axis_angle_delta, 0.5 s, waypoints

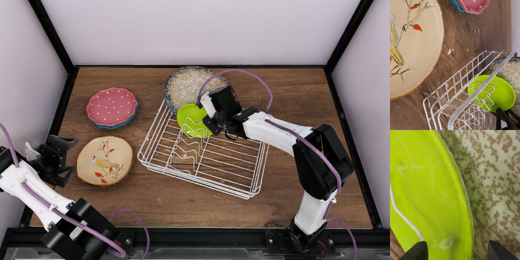R 397 -44 124, 61 29 -74, 66 -70 27, 36. L 201 366 208, 70 -35 -63, 57 -26 78, 87. Camera -178 7 935, 54 1 -84, 0 -100 -1

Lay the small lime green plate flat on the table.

right position: 1.0 0.4 -0.1; rotation: 0.35 -0.93 -0.05 1.7; gripper: 3.6
left position: 0.0 0.0 0.0; gripper: 8.8
